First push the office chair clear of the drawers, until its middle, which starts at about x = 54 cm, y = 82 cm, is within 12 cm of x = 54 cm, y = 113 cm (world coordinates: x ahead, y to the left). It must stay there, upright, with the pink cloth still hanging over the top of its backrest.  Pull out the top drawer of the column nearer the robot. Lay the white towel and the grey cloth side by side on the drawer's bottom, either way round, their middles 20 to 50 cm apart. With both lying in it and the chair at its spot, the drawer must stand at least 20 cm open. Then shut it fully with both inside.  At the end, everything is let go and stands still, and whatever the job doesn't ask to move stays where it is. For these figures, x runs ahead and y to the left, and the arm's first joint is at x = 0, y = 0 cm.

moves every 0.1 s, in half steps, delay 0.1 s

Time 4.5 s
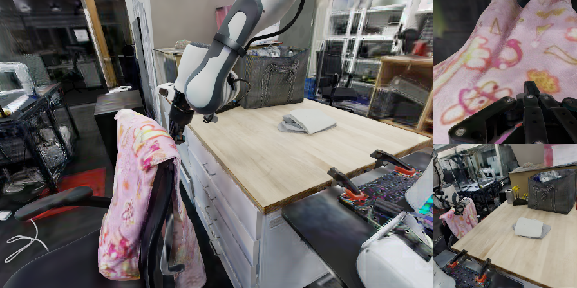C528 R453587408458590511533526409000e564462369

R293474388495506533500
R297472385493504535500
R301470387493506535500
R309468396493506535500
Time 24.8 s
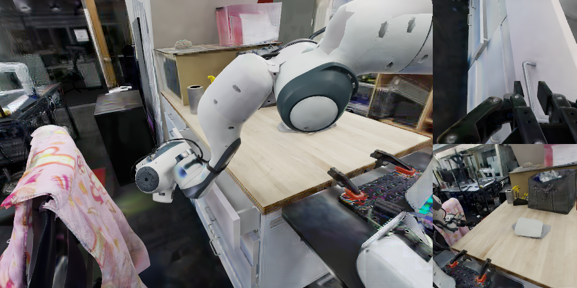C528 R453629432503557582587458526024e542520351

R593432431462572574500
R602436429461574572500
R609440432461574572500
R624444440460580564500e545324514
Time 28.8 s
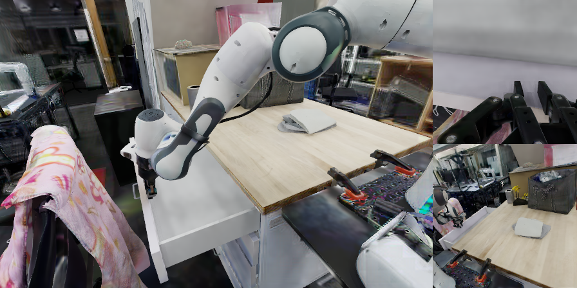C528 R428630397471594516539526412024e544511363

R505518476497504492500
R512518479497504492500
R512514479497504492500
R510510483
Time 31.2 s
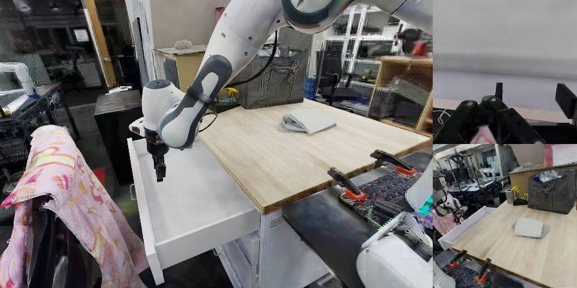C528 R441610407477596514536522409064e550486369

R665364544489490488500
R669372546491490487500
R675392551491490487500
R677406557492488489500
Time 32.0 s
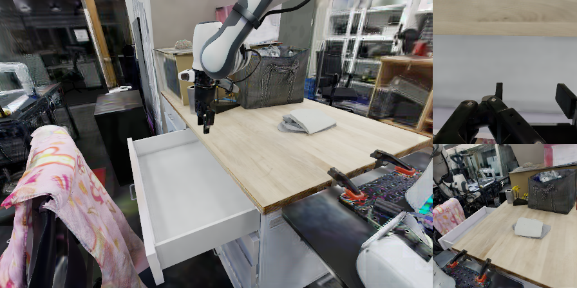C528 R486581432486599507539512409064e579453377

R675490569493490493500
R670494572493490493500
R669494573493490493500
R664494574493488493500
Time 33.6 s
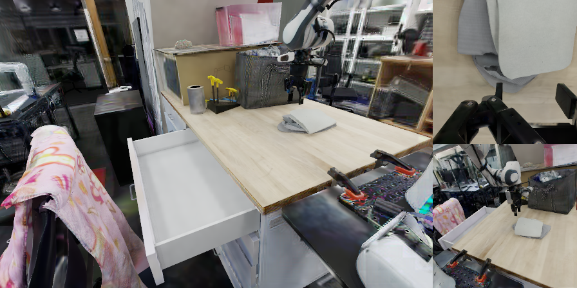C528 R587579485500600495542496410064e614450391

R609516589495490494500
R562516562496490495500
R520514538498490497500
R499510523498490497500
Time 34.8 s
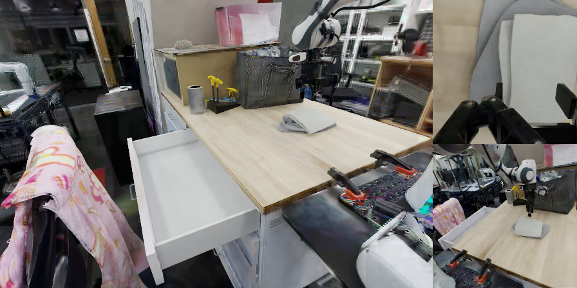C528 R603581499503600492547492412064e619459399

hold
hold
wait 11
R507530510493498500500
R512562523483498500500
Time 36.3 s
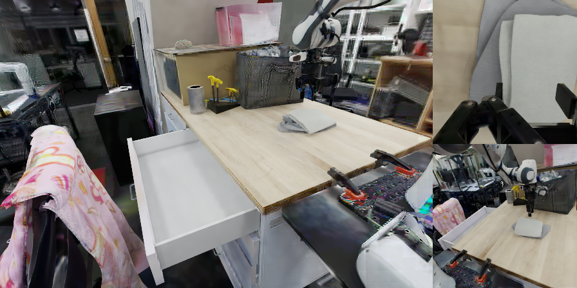C528 R603581498503600492547491412064e620460400

R511586526484496502500
R511606532487498502500
R505588528492498503500
R504560522
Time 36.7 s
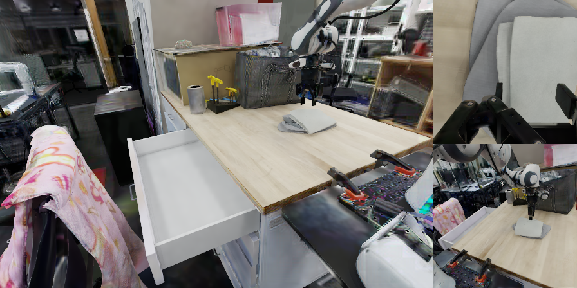C528 R605590498503599484548485413064e620466404

R501528522
R502508520
R502502516
R501504514
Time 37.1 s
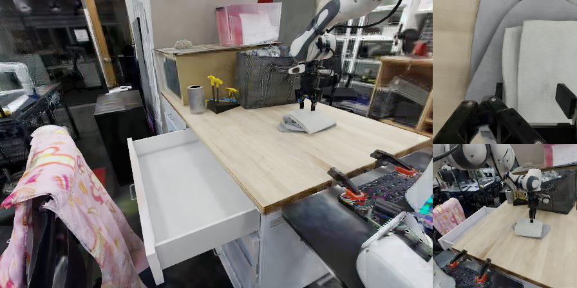C528 R605595500502599483548484414064e620471407

R500508510
R500512507
R500510503
R498506501
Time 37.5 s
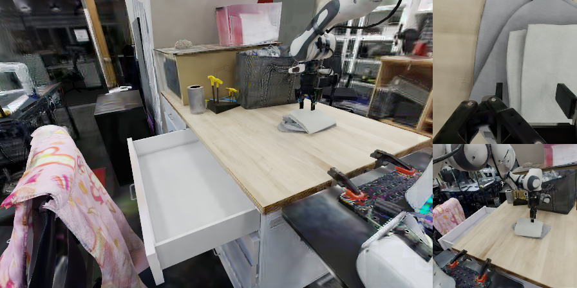C528 R605595501502599483548484414064e620472408

hold
hold
R500496500
hold
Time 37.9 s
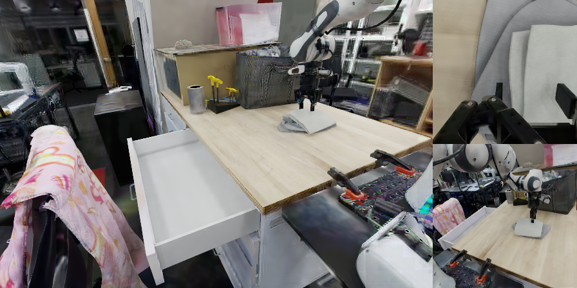C528 R605596501502599483548484414064e620473408

R500498497
R500498497
R500498497
R500498497
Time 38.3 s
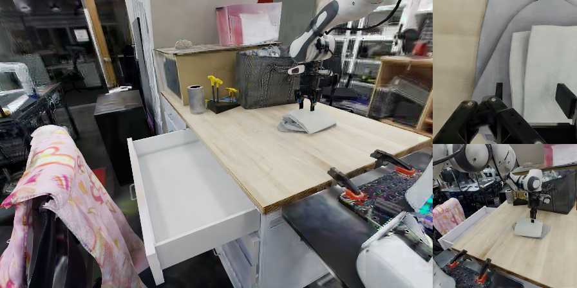C528 R605596502502599483548484414064e620473408

R500498497
R499498496
R499498496
R499498496
R499498496
R499498496
R499498496
R499512496
R500526493
R500538493
R501550494
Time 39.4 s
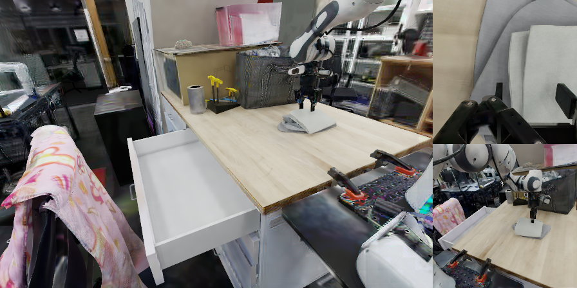C528 R605596501503598483548484414064e620474408

R498544501
R497536507
R497526510
R495524511
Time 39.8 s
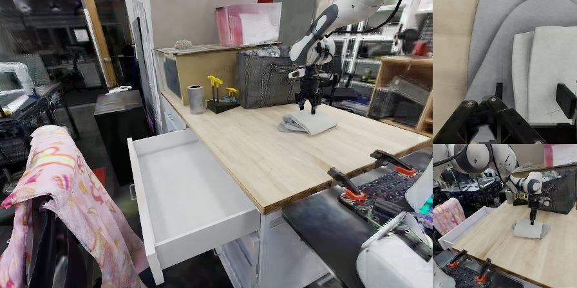C528 R606599499503598481548482414064e620475409

R495524511
R497522510
R497518510
R499518508
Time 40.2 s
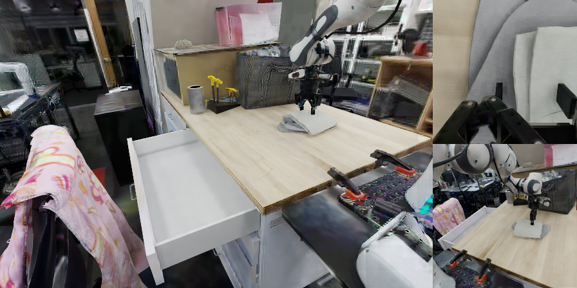C528 R606600500503598482548483414064e620475409

R499518508
R499518508503500500460
R497516507503500500460
R497518507503500500460
R496520505503500500460
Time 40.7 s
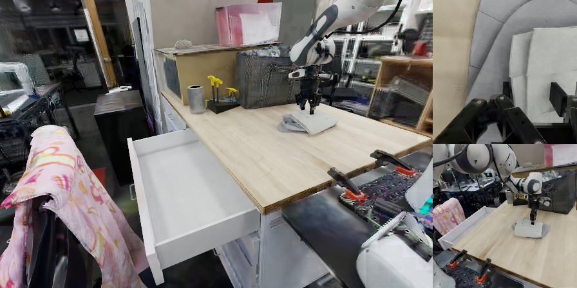C528 R606600500503598482548483414045e620475409

R495522504503500500461
R494524502503500500471
R497524500500500500479
R497524500500500500479
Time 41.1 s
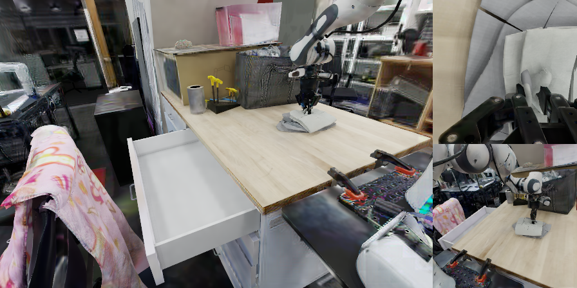C528 R606599501503599483548484414022e620475409

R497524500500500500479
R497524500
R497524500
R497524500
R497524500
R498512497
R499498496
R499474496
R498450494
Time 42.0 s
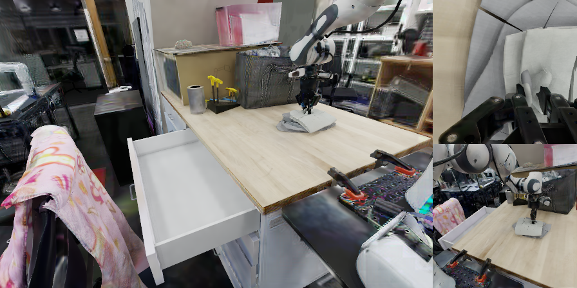C528 R606599501503599483548484414022e620474408

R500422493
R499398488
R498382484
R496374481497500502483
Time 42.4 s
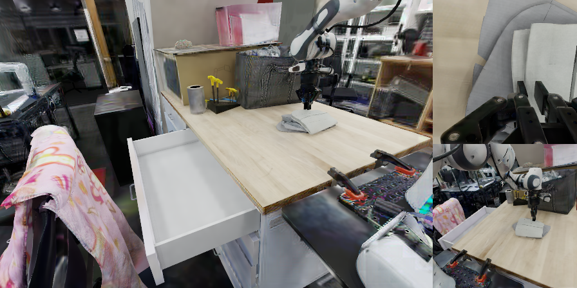C528 R606592502503599485548485414014e620471407

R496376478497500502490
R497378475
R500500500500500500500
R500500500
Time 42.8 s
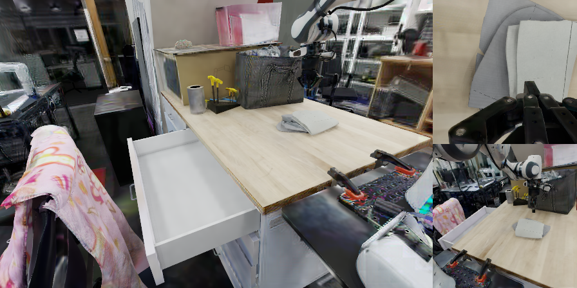C528 R606576503504599486548486413000e619464403

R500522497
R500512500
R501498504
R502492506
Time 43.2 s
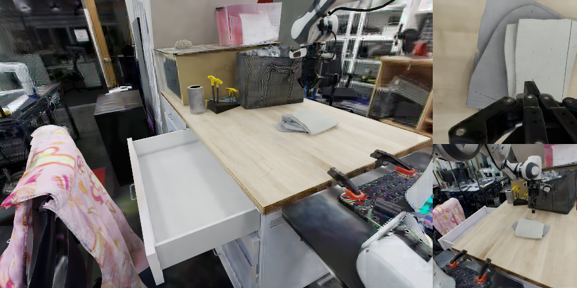C528 R606578502504599485548485413000e619465403

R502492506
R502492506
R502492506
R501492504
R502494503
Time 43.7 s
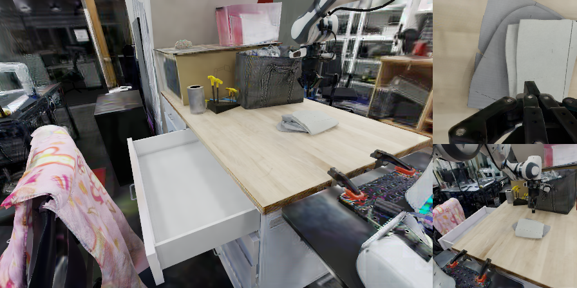C528 R606578503504599485548485413000e619465403

R501494502
R502496499
hold
hold
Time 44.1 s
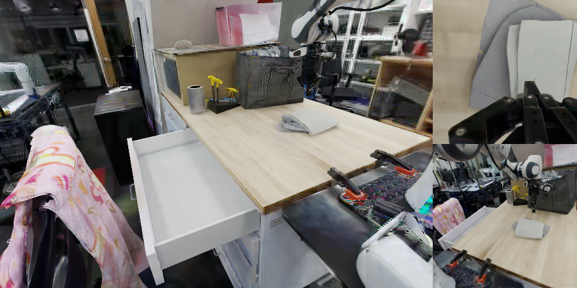C528 R606577503503599486548486413000e620465403

hold
hold
R486500483514522499540
R471502469530544501540
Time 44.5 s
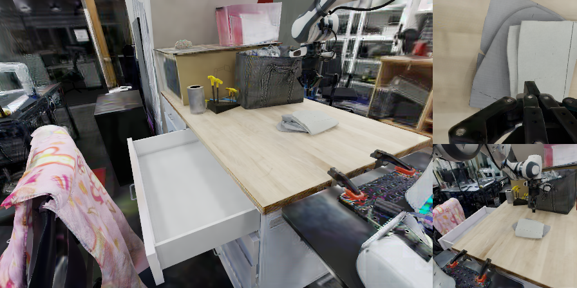C528 R606577504503599486547486413002e620464402

R458502452541562502540
R451498429546570502532
R451492415546574502523
R457490410547576501513
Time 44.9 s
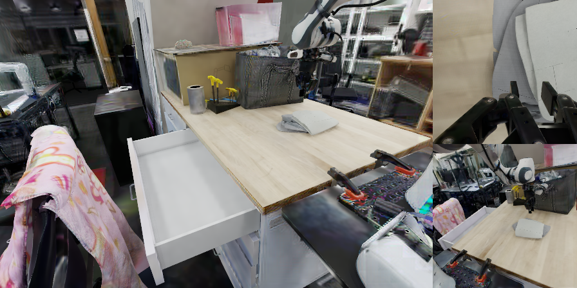C528 R599578503501600506522506403038e618456396

R463488411550576501500
R468488417548574502500
R478488432537554503500
R480490441532550504500
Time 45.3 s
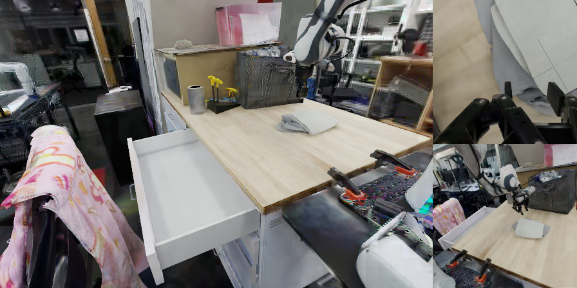C528 R591578493508596529488529405046e609447386

R489488461525540504500
R487490465530544503500
R487488472525538504500
R482494468531544505500
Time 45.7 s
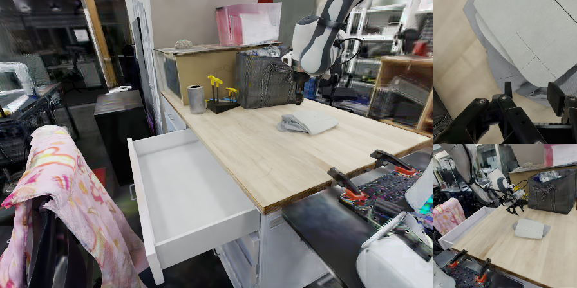C528 R588578487514591539469542415046e599445380

R482494476526538506500
R477500472535548504500
R476512473539556496500
R474520474545566487500
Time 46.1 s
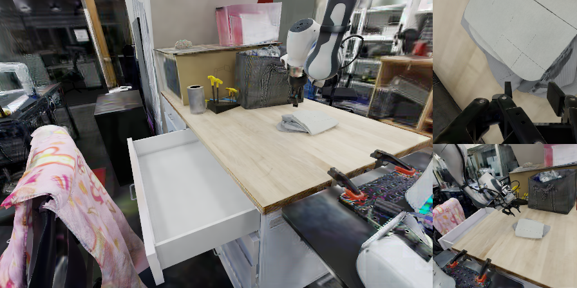C528 R585578481522586547451551429046e586446372

R473534480547570476500
R479540491548574468500
R491544511545566467500
R501544529542556470500
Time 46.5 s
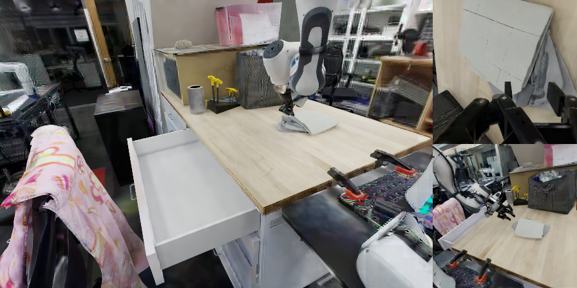C528 R582584472546574548437566459046e565456362

R516548543531536478500e424618511
R526552550521522488500e453596531
R523534545513512493500
R515516538509508499500
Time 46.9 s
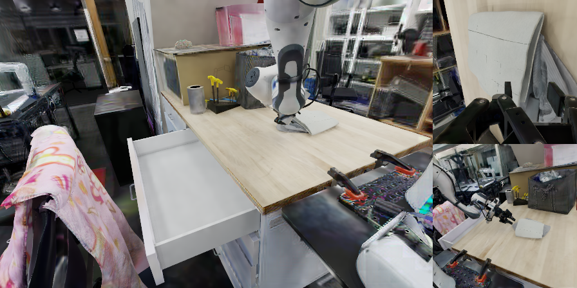C528 R584593474563562548440577479046e553470359

R499500530506504501500
R488494521505502504500
R483492517
R484494516
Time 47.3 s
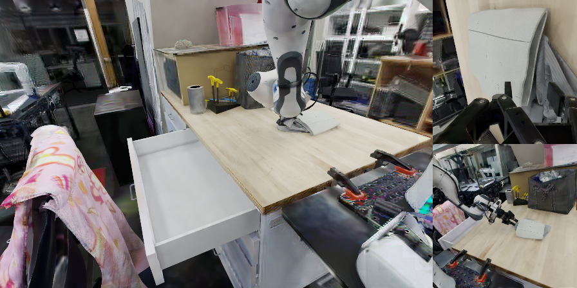C528 R586594476564560547441578481046e552474362

R488494514
R494496509
R502498506
R505500504
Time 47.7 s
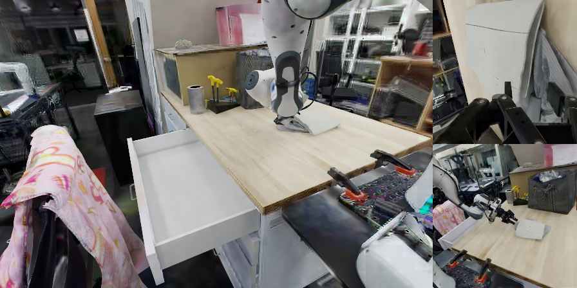C528 R584594478563561548439577482046e552474362

R504500502
hold
hold
hold
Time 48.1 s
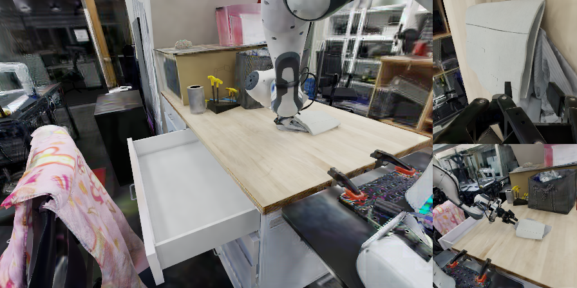C528 R584594478563561548439577483046e552474362

hold
hold
hold
hold
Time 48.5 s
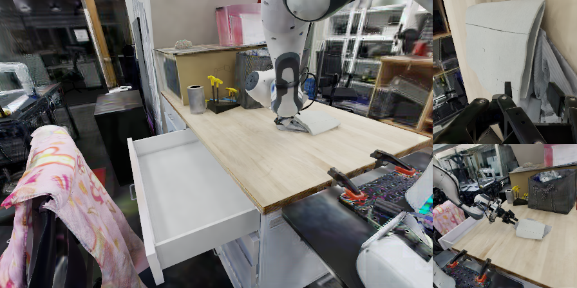C528 R584594478563561548439577483046e552475362

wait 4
R503496510
R502496520
R501498522
R506502525
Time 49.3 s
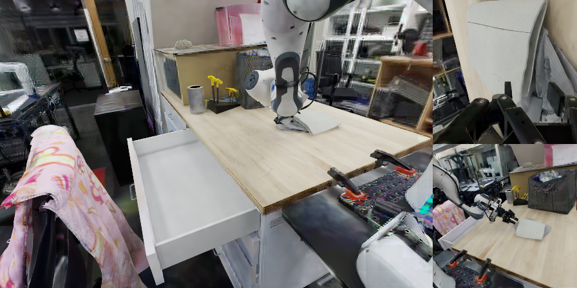C528 R584593479564560548439578483046e552475363

R510506525
R512508523
R510508517
R509510516
